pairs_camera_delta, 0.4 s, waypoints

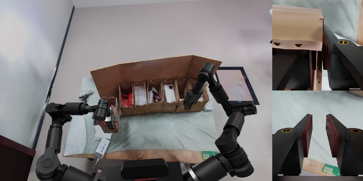R 373 127 1191, 1 57 82, 95 -26 17, 20. L -168 265 1176, 2 55 83, 8 83 -55, 5. Camera 1300, -3 -55 -84

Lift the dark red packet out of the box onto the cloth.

R: position x=-24 y=+4 z=-1 rotation rx=+0.1 ry=-3.2 rz=-3.1 grip=+2 | L: position x=+6 y=+26 z=-19 rotation rx=+0.2 ry=-0.6 rz=-0.9 grip=-5
